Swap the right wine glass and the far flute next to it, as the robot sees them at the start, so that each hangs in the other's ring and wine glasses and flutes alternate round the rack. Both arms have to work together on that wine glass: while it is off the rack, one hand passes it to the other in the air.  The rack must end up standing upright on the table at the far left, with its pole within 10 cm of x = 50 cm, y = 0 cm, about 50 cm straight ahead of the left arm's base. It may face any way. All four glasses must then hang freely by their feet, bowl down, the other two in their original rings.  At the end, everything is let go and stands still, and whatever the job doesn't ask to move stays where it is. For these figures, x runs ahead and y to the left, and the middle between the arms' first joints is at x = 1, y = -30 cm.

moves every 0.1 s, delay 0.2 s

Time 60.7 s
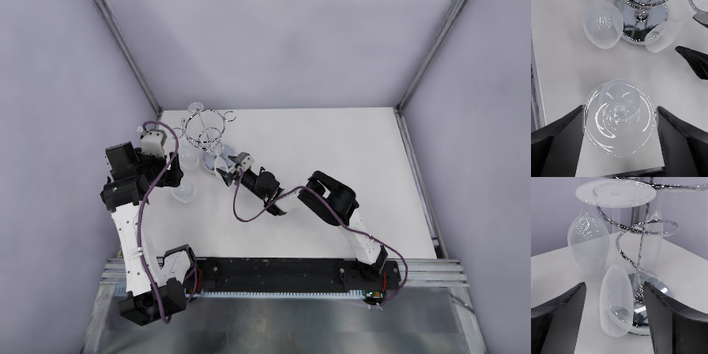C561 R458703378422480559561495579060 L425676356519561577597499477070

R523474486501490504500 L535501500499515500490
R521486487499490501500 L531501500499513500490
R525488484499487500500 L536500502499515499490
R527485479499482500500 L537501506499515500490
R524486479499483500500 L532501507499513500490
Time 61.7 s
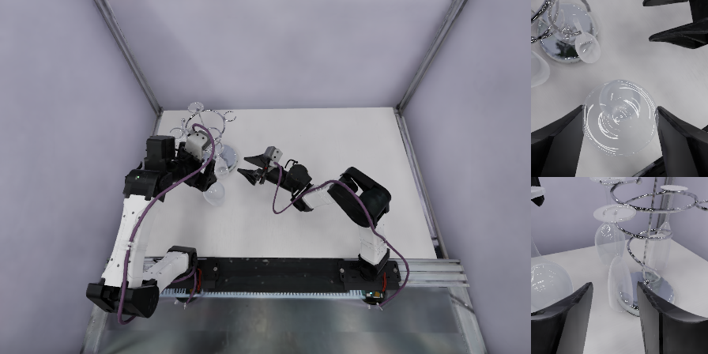C561 R476692371410477536537499593046 L453680356548565559578497438070

R523495474497481498500 L534487516505514498490
R521494476498483498500 L536486516506516497490
R516495477498485498500 L533485515507515497490
R515497477498487498500 L533485515507515497490
R513497482498490498500 L529485513506513497490
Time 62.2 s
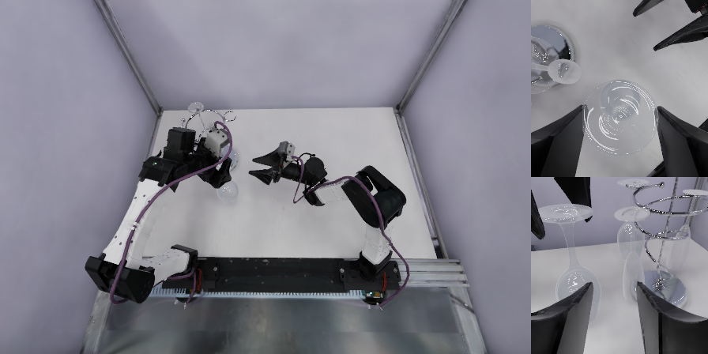C561 R483690366404478517518500598046 L463682360556566550569496427070

R511497485498493499500 L526486511506512497490
R509496487499495499500 L522485510506510497490
R508497489499496499500 L521485509506510497490
R508497490 L520486508505509497490
R508497491 L519486508505509497490
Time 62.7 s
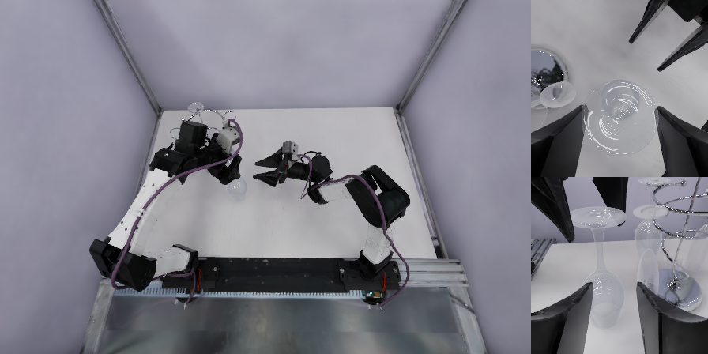C561 R486690363402480508508501600046 L471682363561566544560497420070

R507498492 L517487507505508497490
R506498493 L517486506505508496490
R506498494 L517486506505508496490
R505499495 L516486506504507496490
R505499495 L514486506504506497490
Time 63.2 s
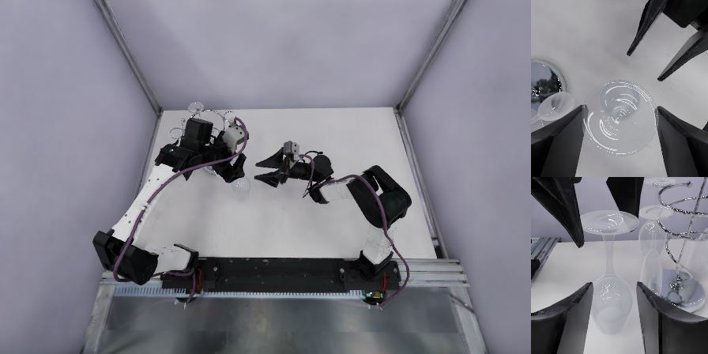C561 R487689362402480506506500600046 L474682364564565541556497417070

R505498496 L511486505504505497490
R503499498 L509486504505505497490
L508487503505504497490
R500504502 L508487503504504497490
R499505502 L508488503504504497490
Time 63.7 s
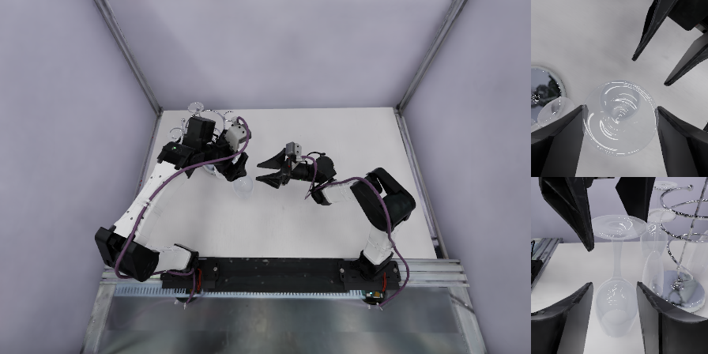C561 R488688360402479506506500600046 L476682365565565539554497416070

R499504502 L506491502503503498490
R499504502 L503497501
R499503502
R500502501 L500502500
R500502501 L499502500
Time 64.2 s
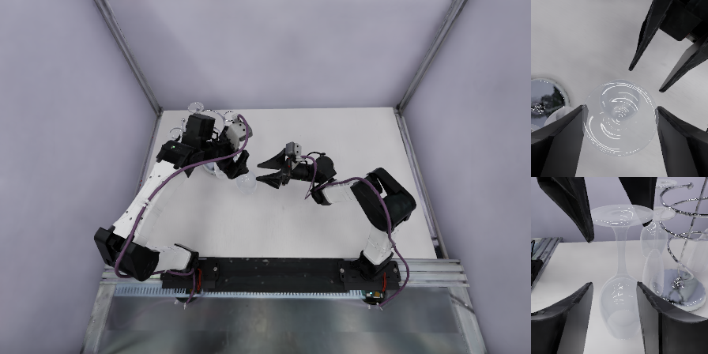C561 R488688361402480507507501600046 L478678365568562539551499414070

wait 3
R497501501
R495502501
R488502502502500500500
R481502503504500500500
R474502504505500500500
R470500505506500500500
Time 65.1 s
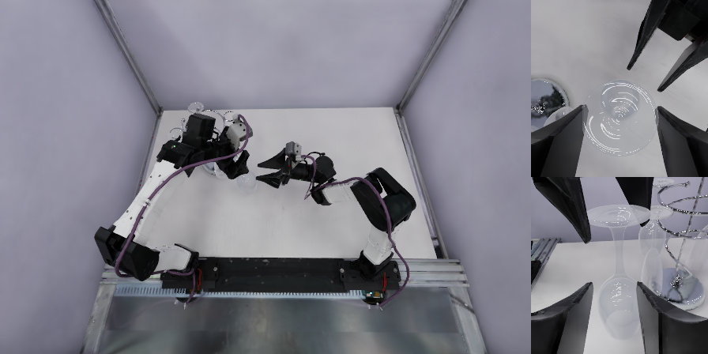C561 R488689362402480509509502600046 L478678365568562539551499414070

R471497503506500500500
R479497502505500500500
R482497502505500500500
R484498502504500500500
R482498502504499500500
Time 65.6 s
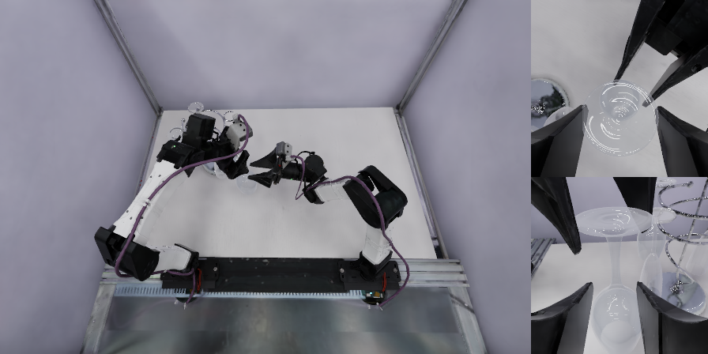C561 R481690363402481509509499600046 L478678365568562539551499414070

R481498500504499501500
R483498500504499501500
R483498499504499501500
R484496499504499501500
R486495499504499501500
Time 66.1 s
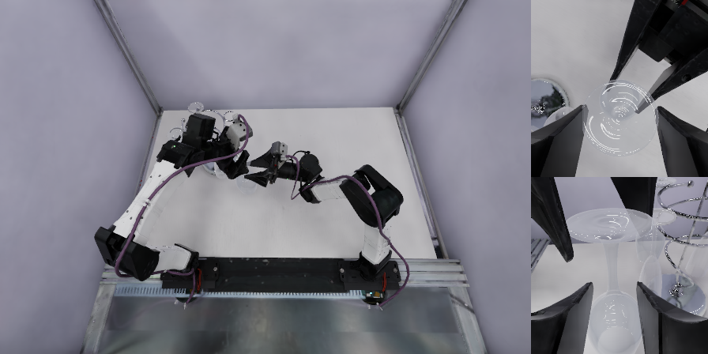C561 R478690364402481509510499600046 L478678365568562539551499414070

R488495499504499501500
R490497499504498501500
R491497499504498501500
R491496498504498501500
R491495498504498501500
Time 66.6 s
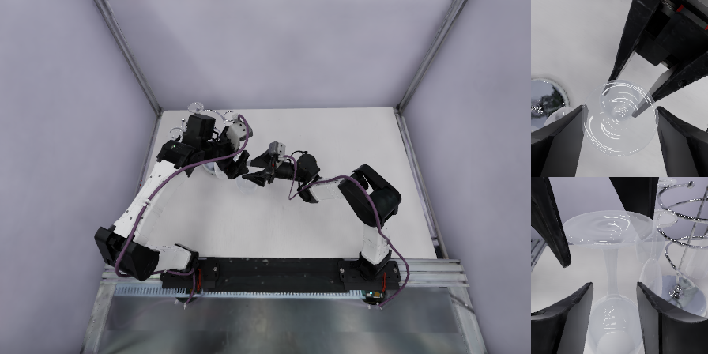C561 R476690364402481510510499599046 L478678365568562539551499414070

R492495498504498501500
R494498497
R498501498
hold
hold
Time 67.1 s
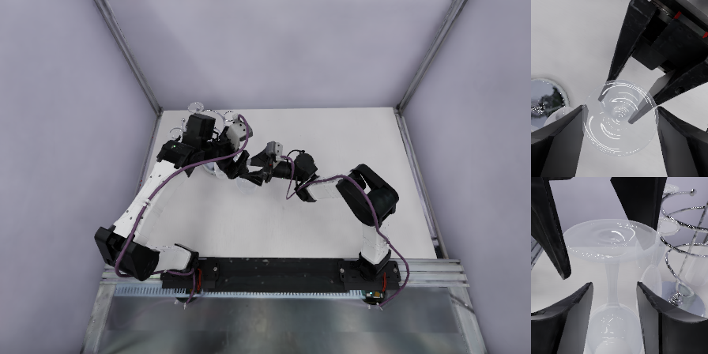C561 R474689364402480508509496600046 L478678365568562539551499414070

hold
hold
R501499499500500500477
R501499500500500500477
R501499500500500500474
R500499500500500500489
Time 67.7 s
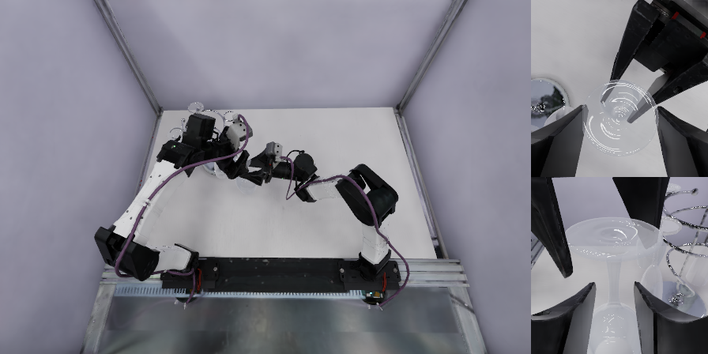C561 R474689364402480507509495600024 L478678365568562539551499414070

R500499500499500500488
R501499500499500500494
R501499501499501500488
R501499501499501500490
R501499501499501500490
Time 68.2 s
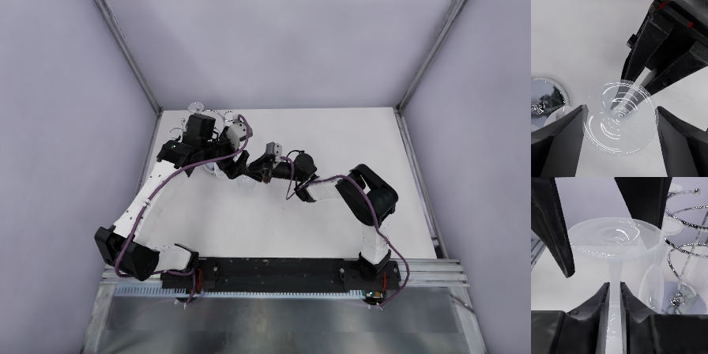C561 R474689363402480507508495600011 L478678365568562539551499414070

R501500501499501500490
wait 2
L500500500500500500518
L501500500500500500518
L498495498500500500516
R501497500 L495490497
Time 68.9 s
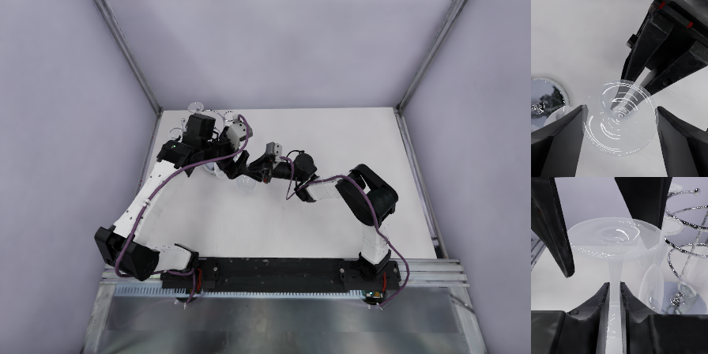C561 R474690363402481507508496600011 L478678365568562539551499414085

R501495499 L488478492
R501495499 L482465488
R501495499 L482464488
R501495499 L479466482
R501495499 L477472476497503500500
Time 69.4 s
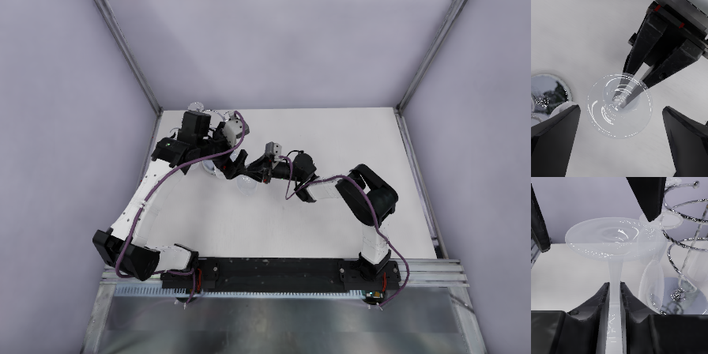C561 R474691364402482508509497600011 L474671365567561542553500415086

R500495499 L479480478496503500500
R502494502 L483483480497503500500
R503494505 L488489481497504500500
R507495514501500502490 L493493485497504500500
R509494521 L496495489498504500500
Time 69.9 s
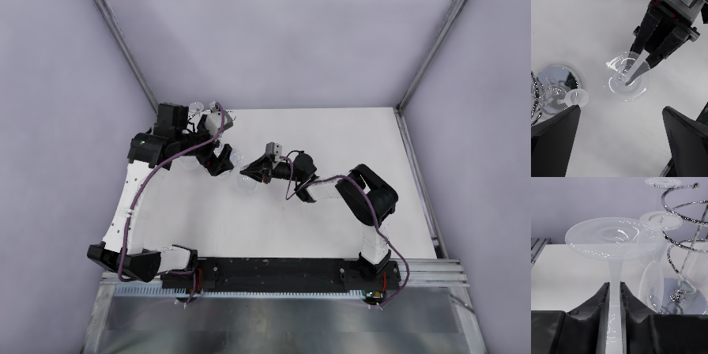C561 R474690364402481508509497600011 L466662360567561542553500415086

R514493534502500503490 L500497492498504500500
R515493544502501503490 L501498494498503499500
R510496538501500503490 L501497496
R507500537 L501498497
R505501537500498502490 L501498498
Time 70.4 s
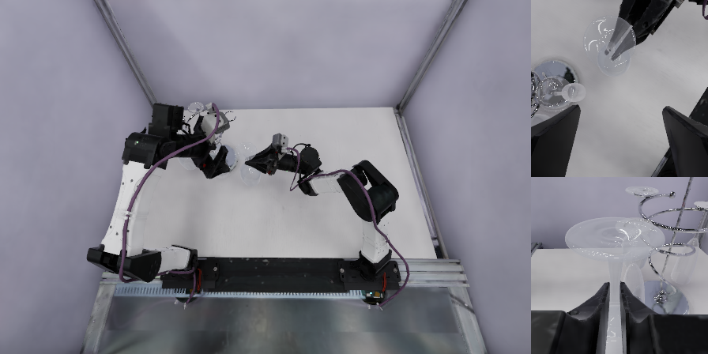C561 R480687375403477511513496599011 L465661358567562540552499415086

R504500539
R504501545500499502490
R502503547499500501490 L501502501
R499503544499499501490 L500503502
R496505545499499501490 L500502502
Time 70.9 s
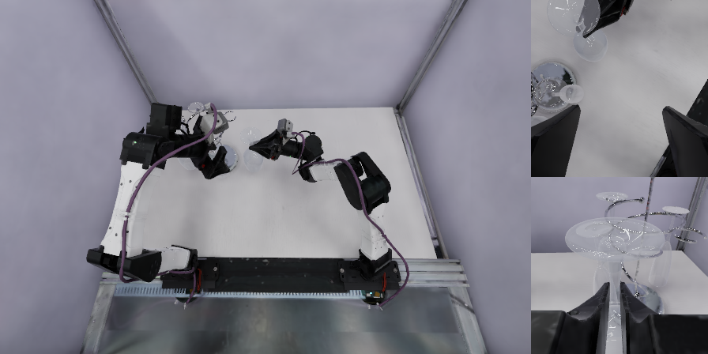C561 R482685389404473512513495599011 L465660357569561539551498414086

R493508547498499501490 L500502501
R492510546497500500490
R491513544495500499490
R491515540494500498490
R491514537494500498490
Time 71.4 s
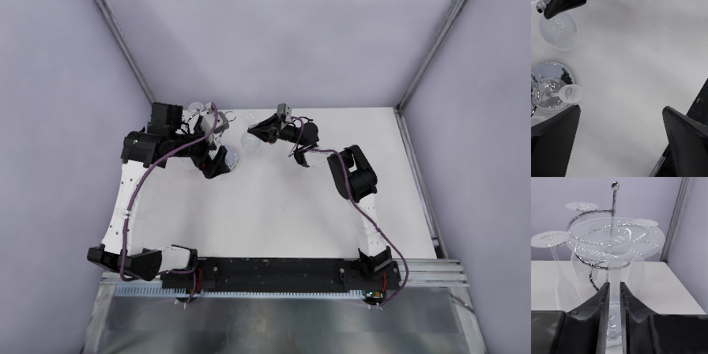C561 R479683405406468511514491599011 L465661358569561539551498414086

R493515531494501498490
R495517527493501497490
R496516524493501497490
R497515524494501498490
R498515522494501498490
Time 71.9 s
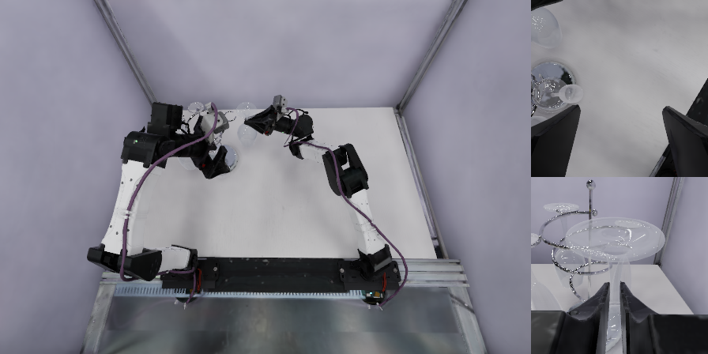C561 R476683413406467511514492599011 L465661358569561539551498414086

R499515521494501498490
R500516519494501498490
R499514519495501498490
R499514519495501498490
R499514518495501498490
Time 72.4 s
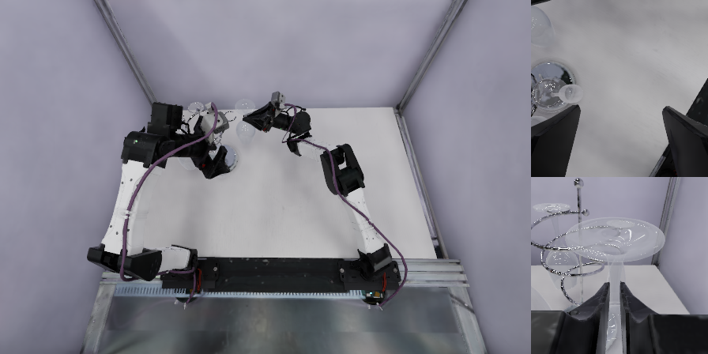C561 R475684417406467511514492599011 L465661358569562538551498414086

R501514515495501497490
R502514513495502497490
R502514511495502497490
R502513511495501498490
R502512510496501498490
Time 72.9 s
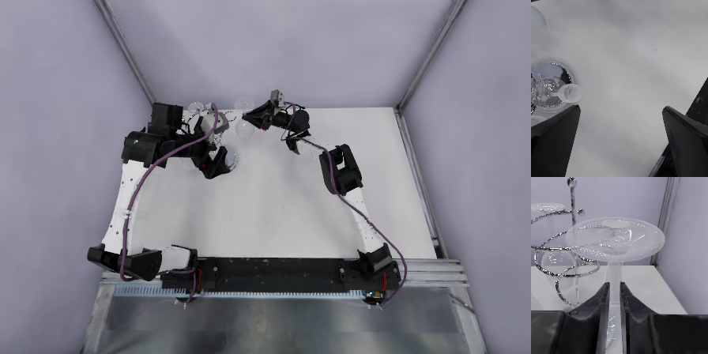C561 R474684419406467511514493599011 L465661357569562538551497414086

R502511510496501498490
R502509507497501498490
R500505504
R499501500
R498498499
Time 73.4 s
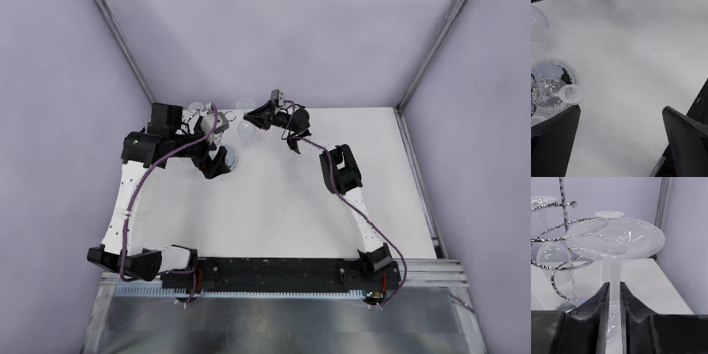C561 R475688421406470514515497599011 L465661357569561539551498414086

R499498498
R499498498
R499498498
R499498498
R499498498
R499498498
R499498498
R499498499
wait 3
R498499499
R496499498
R491499495501499499490
R487499493501499498490
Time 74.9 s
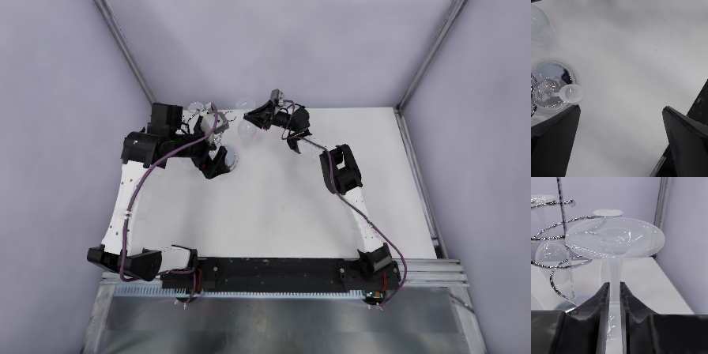C561 R475687422406470514516496599011 L465661358569561539551498414086

R481500490
R476500488
R474500488
R477499490
R483499495
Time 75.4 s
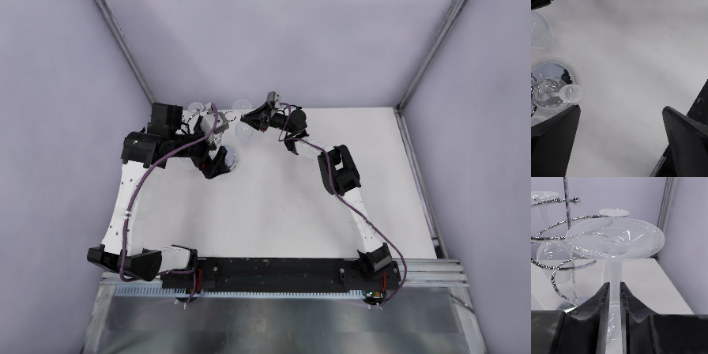C561 R470688418405470511513494599011 L465661358569561539551498414086

R487499498
R490499500
R489498499
R488499497
R487499496
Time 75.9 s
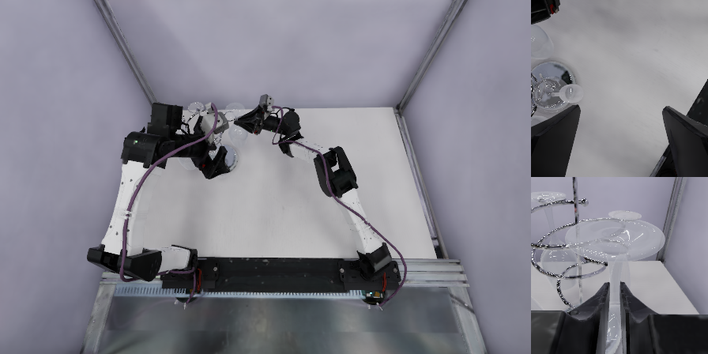C561 R466688416405470511514493599011 L465661358569561539551498414086

R487500496
R491500498
R494500500
R496500501
R496500502
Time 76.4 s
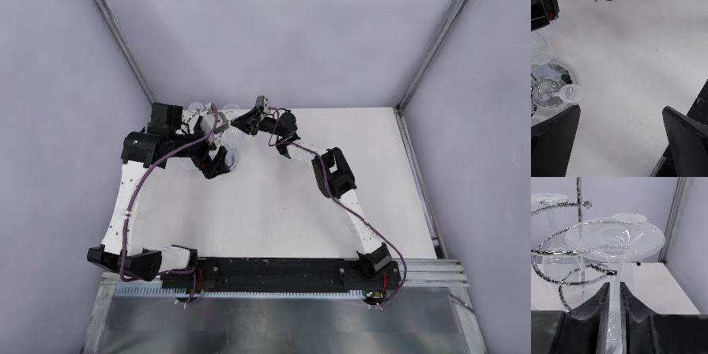C561 R463688415405470511514493599011 L465661358569561539551498414086

R496500501
R497500501
R497502500
R498501499
hold
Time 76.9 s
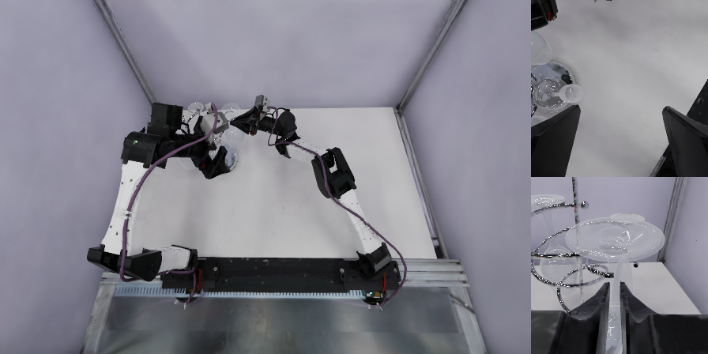C561 R462688415405471513515495599011 L465661358569561539551498414086

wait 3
R500501500
R500503500
R499506499
R498509499
R498512499
R497514499
R498513499
R498510498
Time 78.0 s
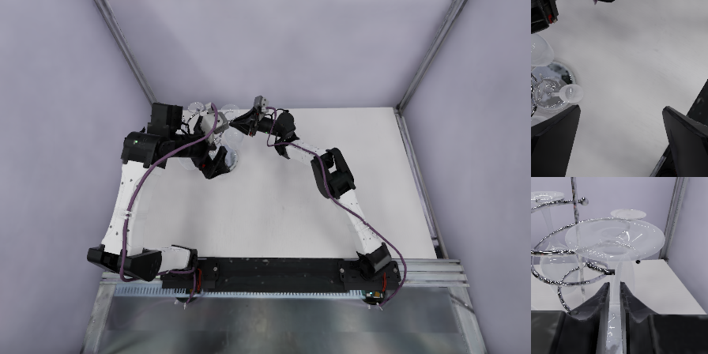C561 R461691415405472513515497599011 L465661358569561539551498414086

R499504498
R499502498
R500502499502499501540
R500502499502499501540
R500502499502499501540
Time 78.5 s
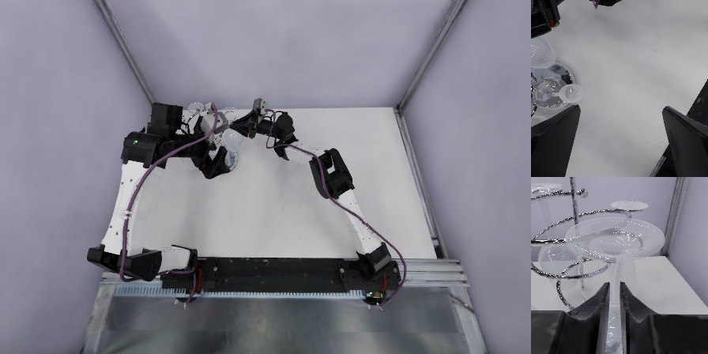C561 R461692415405472513515497599014 L465661358569561539551498414086

R500509499500499499513
R504513498498499498509
R509514498498499498505
R522512496498499498500
R531510495498499498500
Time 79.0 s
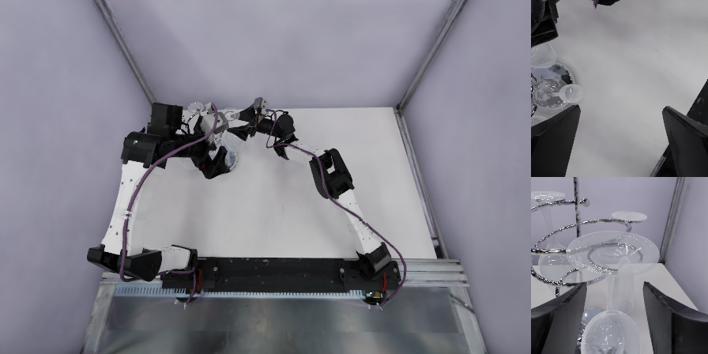C561 R461690415406469512515493599060 L465661358569561539551498414086

R531502494
R535483497
R534465497504499502500
R530461494504499503500
R525465492504498502500
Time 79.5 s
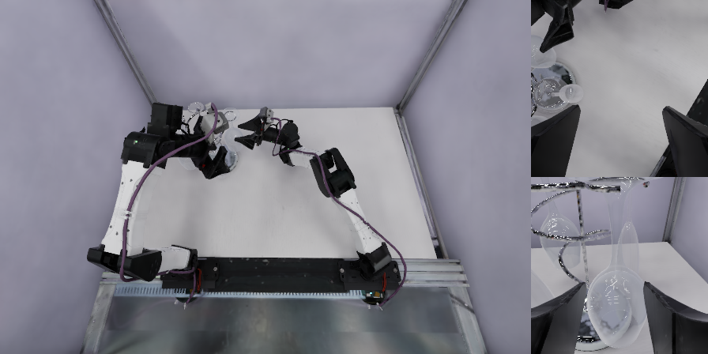C561 R469701414405474514515498599060 L465661358569561539551498414086

R521473492502498501500
R519480493
R519483495
R520482496
R520480496
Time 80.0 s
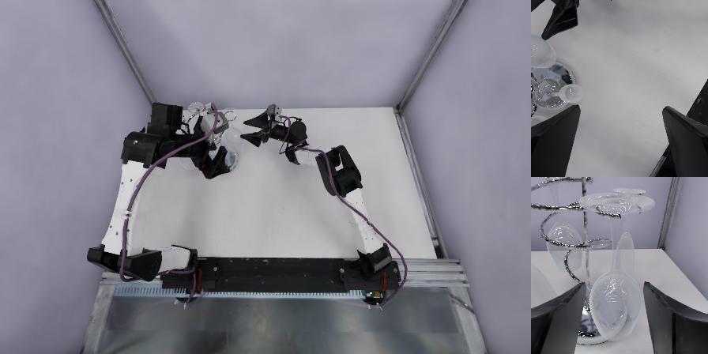C561 R473697413405472513515495599060 L465661358569561539551498414086

R518479495
R515479495
R512479495
R510480495
R510482496
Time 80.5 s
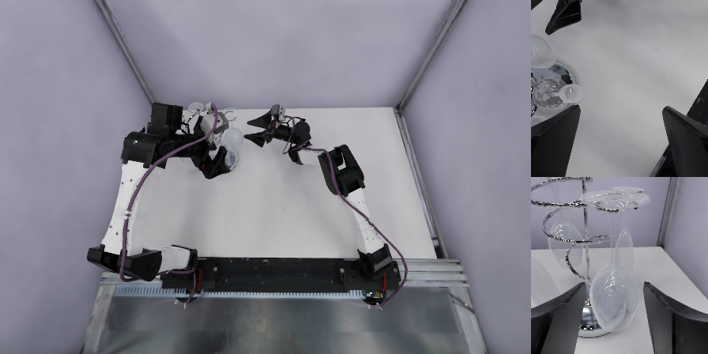C561 R476696413405472513515495599060 L465661358569561539551498414086

R510482496
R509482497
R506486499
R503495499
R499505500
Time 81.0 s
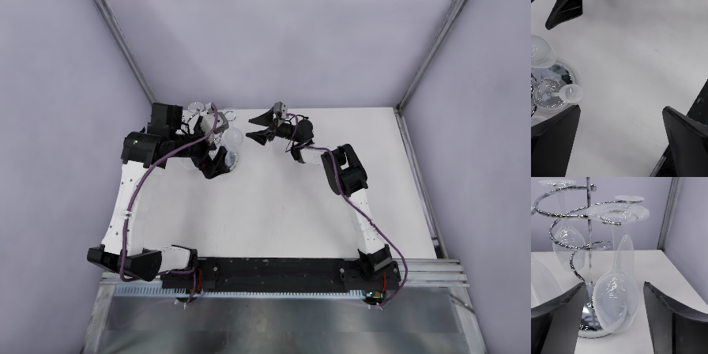C561 R479690412405471512514494599060 L465661358569561539551498414086

R498510500
R498508501
R498508501
R498508501
R498508501
R498507501
R498507501
R498507501
R499506501
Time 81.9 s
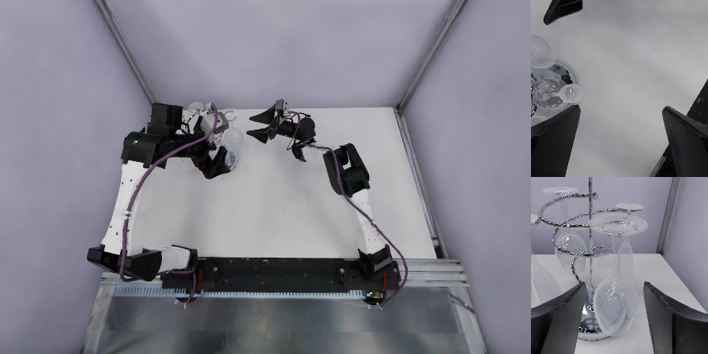C561 R479690412405471511514494599060 L465661358569561539551498414086

R499506501
R499506501
R499505501
R499505501
R500503501
hold
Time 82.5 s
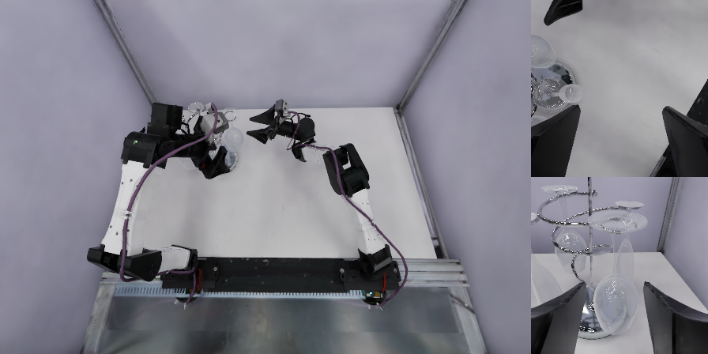C561 R479691412405472512514495599060 L465661358569561539551498414086

hold
hold
hold
hold
hold
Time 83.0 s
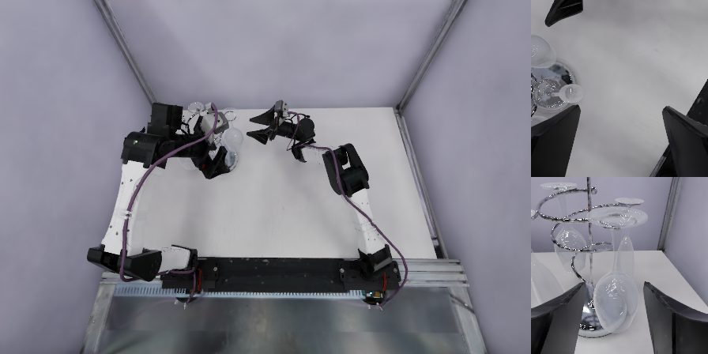C561 R479691412405472512514495599060 L465661358569561539551498414086

hold
hold
hold
hold
hold
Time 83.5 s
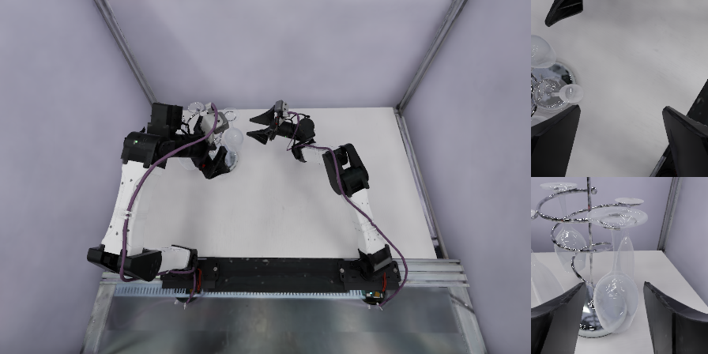C561 R479691412405472512514495599060 L465661358569561539551498414086

hold
hold
hold
hold
hold
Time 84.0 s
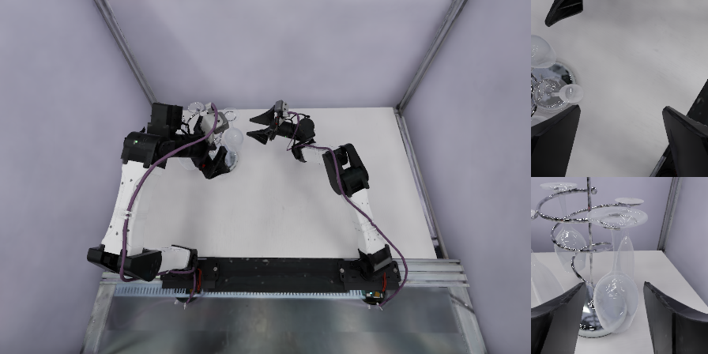C561 R479691412405472512514495599060 L465661358569561539551498414086

done
